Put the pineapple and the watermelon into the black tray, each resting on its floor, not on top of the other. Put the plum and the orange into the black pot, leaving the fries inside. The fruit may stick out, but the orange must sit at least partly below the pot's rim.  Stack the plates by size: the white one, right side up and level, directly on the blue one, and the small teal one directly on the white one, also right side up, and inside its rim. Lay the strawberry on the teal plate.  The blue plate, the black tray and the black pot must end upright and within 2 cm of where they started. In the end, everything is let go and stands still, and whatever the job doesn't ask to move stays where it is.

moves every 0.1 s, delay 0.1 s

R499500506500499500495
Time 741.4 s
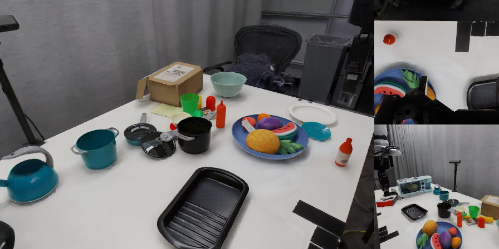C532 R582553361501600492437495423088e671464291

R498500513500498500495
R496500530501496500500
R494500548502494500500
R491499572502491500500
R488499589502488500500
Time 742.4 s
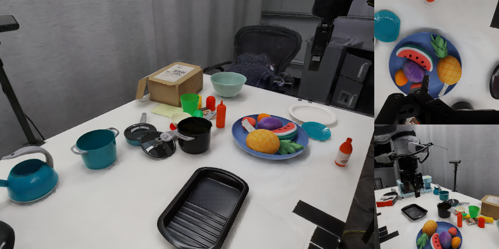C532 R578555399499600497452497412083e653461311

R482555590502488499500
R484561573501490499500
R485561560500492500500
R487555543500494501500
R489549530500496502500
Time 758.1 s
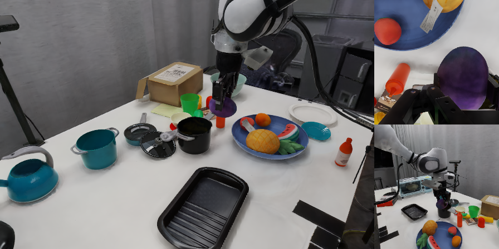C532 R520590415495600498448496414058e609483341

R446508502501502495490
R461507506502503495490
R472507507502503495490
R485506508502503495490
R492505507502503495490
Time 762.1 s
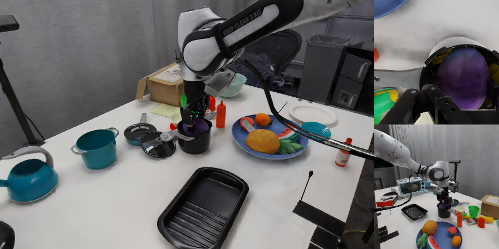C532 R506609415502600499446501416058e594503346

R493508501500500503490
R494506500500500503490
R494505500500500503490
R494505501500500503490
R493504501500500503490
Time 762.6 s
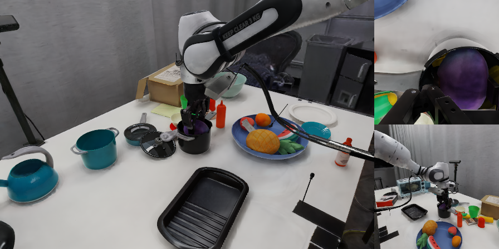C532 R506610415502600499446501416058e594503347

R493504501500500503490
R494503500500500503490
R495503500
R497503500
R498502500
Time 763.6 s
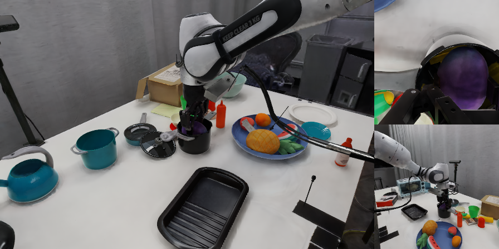C532 R504611415500600500446499416058e594504347

hold
hold
R500499500500500500514
R500499501500500500512
R500499501500500500512
R500499501500500500506
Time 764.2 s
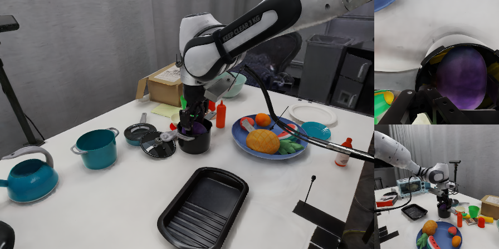C532 R504611415500600499446499416067e594504347

hold
hold
hold
hold
hold
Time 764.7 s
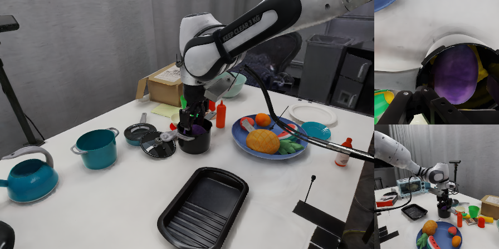C532 R504611415499600500446499416070e595503347

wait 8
R502495499
R503490498
R503475498
R504461497
R507451499500502499500
R510446500499503499500
R524458506499510499500
R537472512499516498500
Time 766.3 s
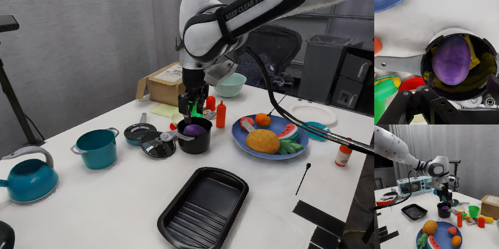C532 R504596417498600500445499416070e598498346

R558487520499527498500
R575497523499534497500
R588500525499540498500
R594500526500544499500
R596498525500546500500
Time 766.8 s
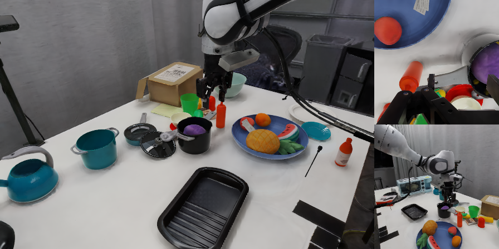C532 R526594430500600499418499442070e605491347

R596497524500547500500
R589497520500544500500
R582498517500541500500
R567499512500535501500
R555499508500530501500
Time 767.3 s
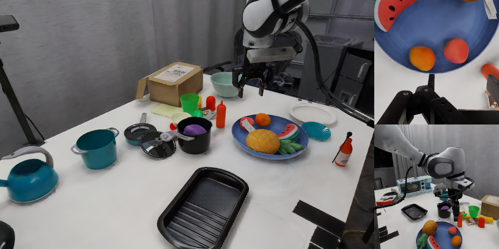C532 R556594442500600499401500486070e614484347

R539499503501523501500
R528499499501517500500
R516499495501511500500
R509499493501507500500
R506499492501505500500
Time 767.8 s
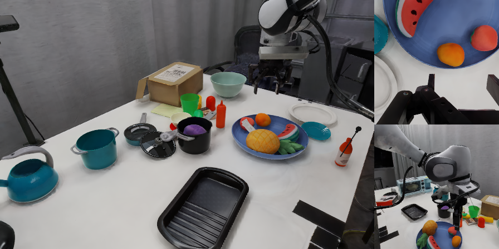C532 R568594446500600499400500507070e617481347

R505499492501504500500
R505499492501504500500
R505499493501504500500
R505499493501503500500
R504499494
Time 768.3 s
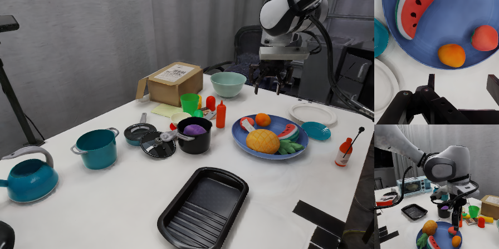C532 R568594445499600499401499511070e618481347

R503499497
R502499499
hold
R501501502
R500501503
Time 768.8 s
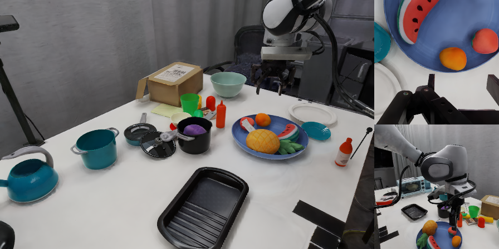C532 R569593443499600500401499512070e619479345

R500501503
R500501503
R500501503
R500501502
R499501502
R499501502
R499501502
R499501502
R499501502
R499501502
R499501502
R499501502
R499500502
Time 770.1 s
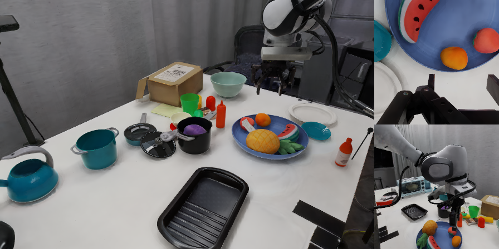C532 R569593444500600500401500511070e619479345

hold
hold
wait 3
R498505499
R496510498
R496524499
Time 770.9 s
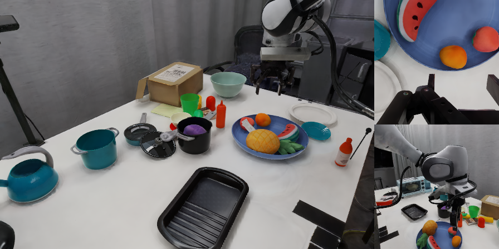C532 R569594444500600500401500511070e618480346

R495536500
R494546500
R494550499
R495547498
R495542498499501503500
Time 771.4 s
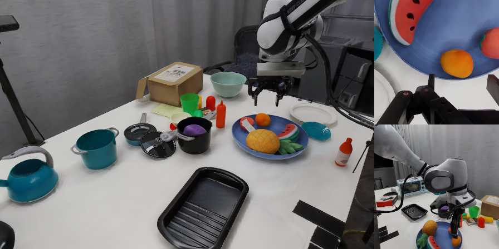C532 R569608444503600501401503511070e614485349

R496532498498501504500
R496525498498500504500
R496516498499500504500
R495511498499499504500
R495506497499499504500
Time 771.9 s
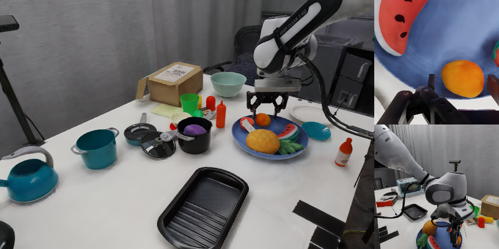C532 R569618444503600500401503512070e611490352

R496503495499499504500
R497501496499499504500
R497500496499499504500
R497500496499499504500
R497500496499499504500
R497500495499499504500
R498500495499499503500
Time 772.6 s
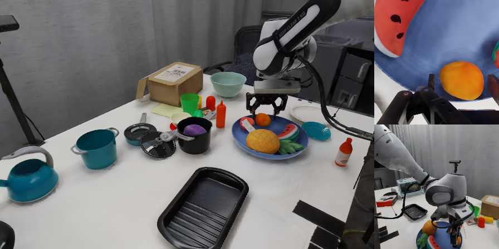C532 R568619444502600500401502512070e611490353

R500500496
R501499496
R501498497
R500497497
R500497497
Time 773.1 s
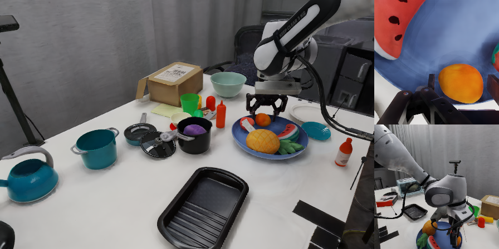C532 R568620444500600500401500511070e611490353

R500497498
R501498499
hold
hold
hold
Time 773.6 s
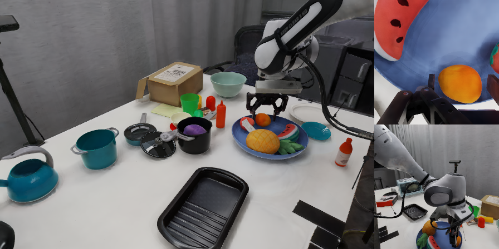C532 R568619443500600500401500511070e612489353

hold
hold
R500500501500500500460
R500500501500500500460
R500500501500500500460
R500500501500500500460
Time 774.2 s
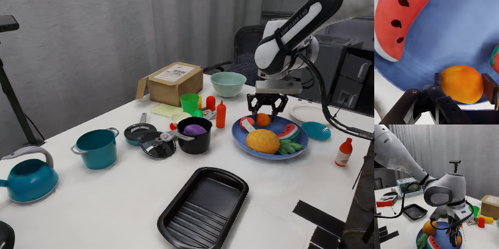C532 R568619443500600499401500511052e612489353

R500500501500500500460
R500500501500500500460
R500500501500500500460
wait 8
R500496499
R501491498
R501477498
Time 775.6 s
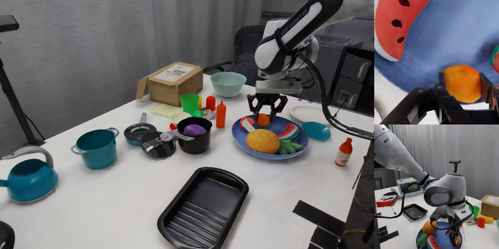C532 R568619443500600500401500511046e612489352

R502463498
R501446495
R501434493499501498490
R490434487499503498490
R479440483499506497490
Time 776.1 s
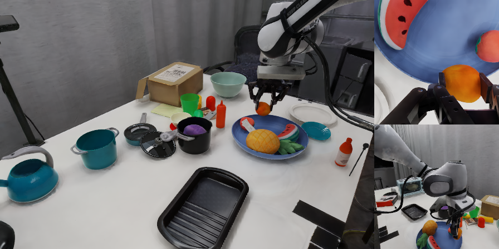C532 R566602444496600500401496511046e615484348

R460458474499510496490
R446475469499513495490
R434490463499516495490
R427499461500518495490
R423503462500519495490
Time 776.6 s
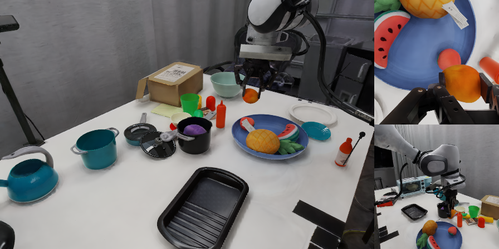C532 R546590431495600499403495524046e613480341

R421505464500520495490
R421506467500520494490
R421506469500520495490
R427506473500518495490
R433506477501517495490
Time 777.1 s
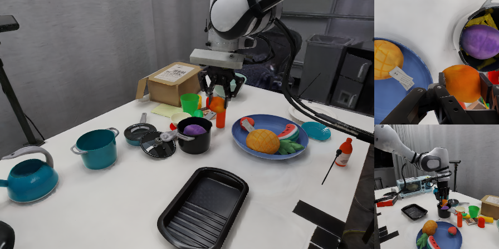C532 R519589416496600499409497542046e604486338

R445506483501515496490
R455505487501513496490
R469505493500510496490
R478505496500507497490
R485511501500505497490
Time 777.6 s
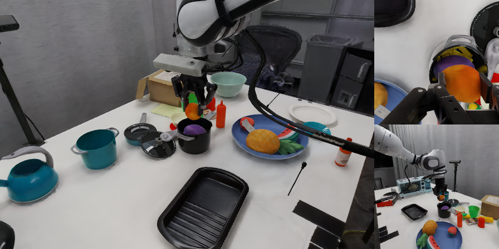C532 R501590409497600500416498554046e595494337

R489518502500504497490
R492526502500504497490
R494533501499504498490
R495533501499504498490
R494531502500503499490
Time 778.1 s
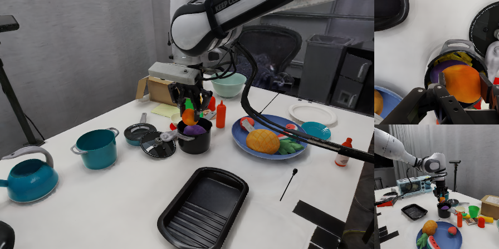C532 R500596409500600499416500555046e592499338

R492526502500503500490
R492522502501503501490
R492516501500503501490
R494512500500503501490
R496508499500503500490
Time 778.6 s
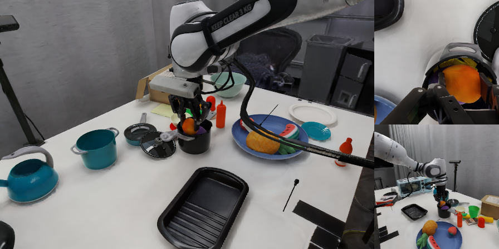C532 R500604409500600499417500555046e590502339

R497505498
R497505498
R497505498
R497505498
R497505498
R497505498
R497504499
R498503499
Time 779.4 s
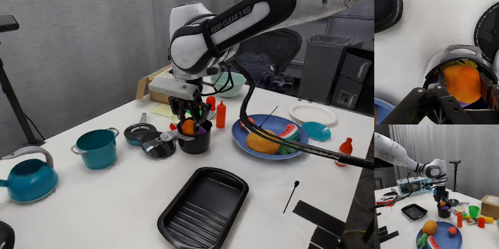C532 R499605409500600499418501557046e590503339

R499502500
hold
hold
hold
hold
R500499501500500500522
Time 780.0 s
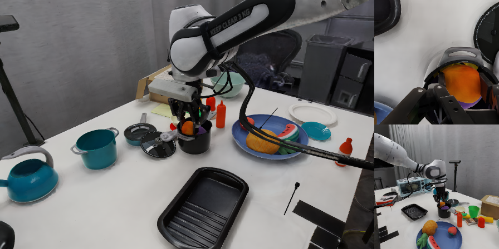C532 R499606409500600499418500558046e590503339

R500499501500500500522
R500499501500500500522
R500499501500500500514
R500500501500500500505
hold
